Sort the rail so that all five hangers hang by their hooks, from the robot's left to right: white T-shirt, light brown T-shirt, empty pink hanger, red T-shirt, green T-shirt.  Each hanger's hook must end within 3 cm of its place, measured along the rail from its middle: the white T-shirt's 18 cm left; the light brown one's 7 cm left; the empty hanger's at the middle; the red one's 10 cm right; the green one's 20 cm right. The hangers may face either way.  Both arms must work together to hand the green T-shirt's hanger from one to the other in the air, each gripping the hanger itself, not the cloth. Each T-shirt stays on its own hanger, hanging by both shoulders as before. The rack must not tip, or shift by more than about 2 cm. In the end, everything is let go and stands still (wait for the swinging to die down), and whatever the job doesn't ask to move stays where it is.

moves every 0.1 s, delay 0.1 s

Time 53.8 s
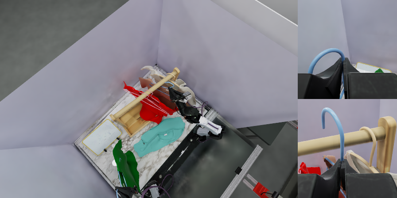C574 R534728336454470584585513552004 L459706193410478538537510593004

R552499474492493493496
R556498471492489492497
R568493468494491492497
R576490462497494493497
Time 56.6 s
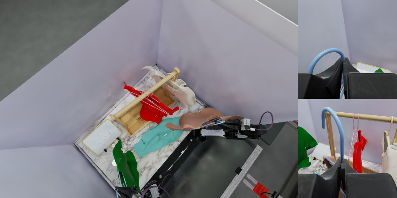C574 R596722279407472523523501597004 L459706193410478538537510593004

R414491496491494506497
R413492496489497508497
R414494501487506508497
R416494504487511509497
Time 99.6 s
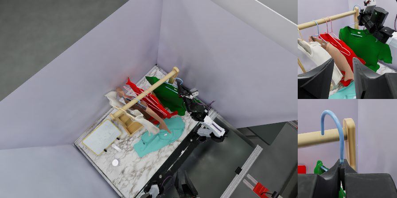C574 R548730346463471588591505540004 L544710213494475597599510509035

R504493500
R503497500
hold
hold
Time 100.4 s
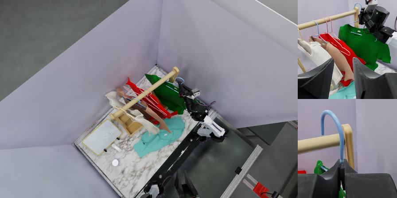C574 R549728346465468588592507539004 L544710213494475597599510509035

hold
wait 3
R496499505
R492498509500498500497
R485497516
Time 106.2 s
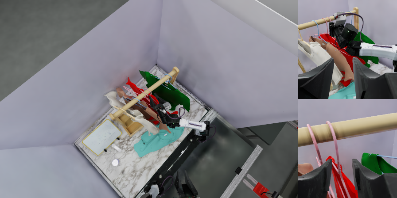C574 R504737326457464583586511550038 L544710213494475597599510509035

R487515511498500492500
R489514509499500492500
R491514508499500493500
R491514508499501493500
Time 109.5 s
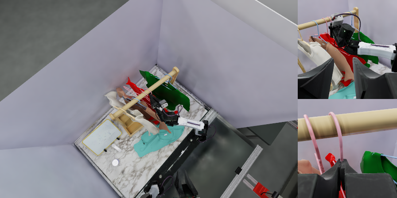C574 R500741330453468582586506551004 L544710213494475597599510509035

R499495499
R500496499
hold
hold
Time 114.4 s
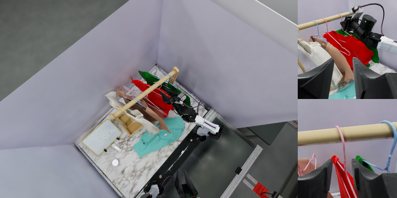C574 R523732331439464571573511568036 L544710213494475597599510509035

R531497468498504491500
R517509482497505488500
R499519497497505486500
R488523503497504486500
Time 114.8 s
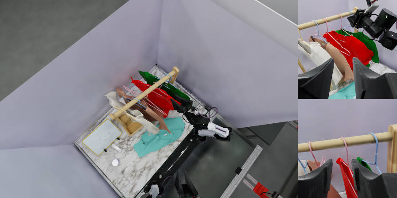C574 R538722318441460571572514568036 L544710213494475597599510509035

R487521505498503487500
R487517504499502490500
R487515504499501491500
R487513503499501491500
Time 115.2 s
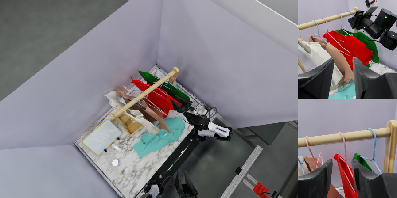C574 R538724318441464572574512566036 L544710213494475597599510509035

R488512503499501492500
R489510502499501494500
R494507501500500496500
hold
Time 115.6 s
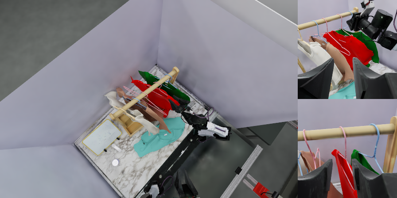C574 R535728319439469573575507565036 L544710213494475597599510509035

R502498500
R502497500
R502496500
R502497499
R501497499
R501497498
R501497499
R501497499
R501497499
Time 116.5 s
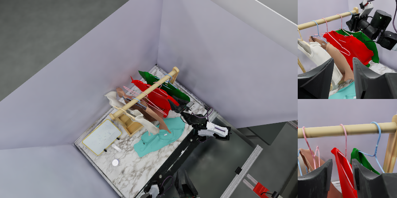C574 R534729319439470573575506566036 L544710213494475597599510509035

R501497499
R502498499
R502498500
hold
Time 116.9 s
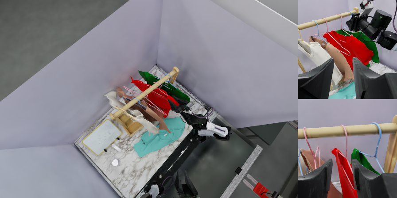C574 R534728319439469573575506566036 L544710213494475597599510509035

hold
hold
hold
hold
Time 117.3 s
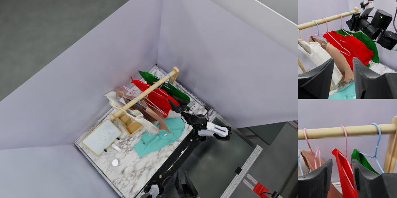C574 R535728318439469572575506566036 L544710213494475597599510509035

hold
hold
hold
hold
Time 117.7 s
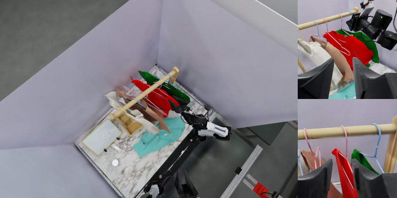C574 R535728318439469572575506566036 L544710213494475597599510509035

hold
hold
hold
hold
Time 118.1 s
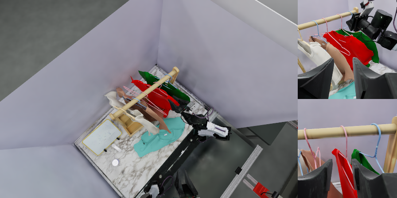C574 R535728319439469573575506566036 L544710213494475597599510509035

hold
hold
hold
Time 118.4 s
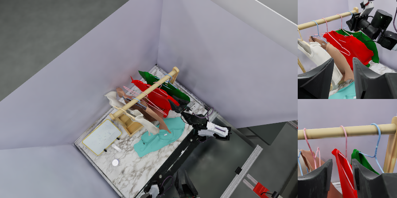C574 R535728319439469573575506566036 L544710213494475597599510509035

hold
hold
hold
hold
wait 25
done
